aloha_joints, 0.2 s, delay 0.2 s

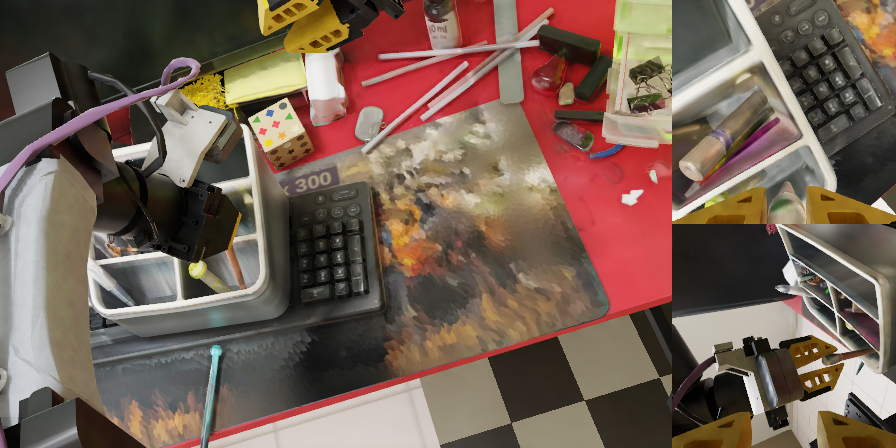R joints 29 117 120 -53 -54 48, 364 105 296, -7 89 -45, -1 -45 -89, 22. L joints 6 79 70 -67 17 44, 281 228 176, 27 -27 -92, -65 -76 4, 12. Camera -110 45 735, 53 11 -84, -21 -94 -26
[0.099, 1.376, 1.218, -1.161, 0.303, 0.760, 0.12, 0.508, 2.043, 2.096, -0.929, -0.949, 0.837, 0.24]

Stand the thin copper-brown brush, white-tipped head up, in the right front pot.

[0.093, 1.333, 1.124, -1.063, 0.306, 0.743, 0.00, 0.508, 2.043, 2.096, -0.929, -0.949, 0.837, 0.24]
